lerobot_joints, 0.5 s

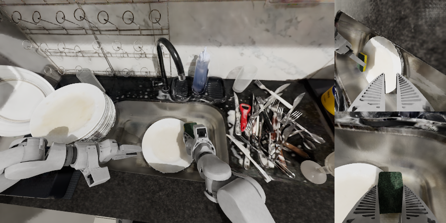R joints -61 -39 -36 -92 64 -45 -27, 659 -197 66, 65 12 -75, 18 -98 0, 63. L joints 59 44 37 -96 39 -32 -54, 534 48 127, 29 -55 -79, -37 70 -62, 30. Camera 406 -132 717, 49 9 -87, 9 -99 -6
{"right_j1.pos": -61.2, "right_j2.pos": -39.1, "right_j3.pos": -36.2, "right_j4.pos": -92.0, "right_j5.pos": 64.1, "right_j6.pos": -45.2, "right_j7.pos": -26.8, "right_grip.pos": 53, "left_j1.pos": 58.7, "left_j2.pos": 44.3, "left_j3.pos": 37.2, "left_j4.pos": -95.5, "left_j5.pos": 39.2, "left_j6.pos": -32.3, "left_j7.pos": -53.6, "left_grip.pos": 25}

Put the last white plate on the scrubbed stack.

{"right_j1.pos": -62.9, "right_j2.pos": -37.4, "right_j3.pos": -36.4, "right_j4.pos": -89.2, "right_j5.pos": 59.8, "right_j6.pos": -42.5, "right_j7.pos": -24.1, "right_grip.pos": 50, "left_j1.pos": 58.2, "left_j2.pos": 42.8, "left_j3.pos": 38.3, "left_j4.pos": -93.6, "left_j5.pos": 40.8, "left_j6.pos": -32.5, "left_j7.pos": -52.4, "left_grip.pos": 25}
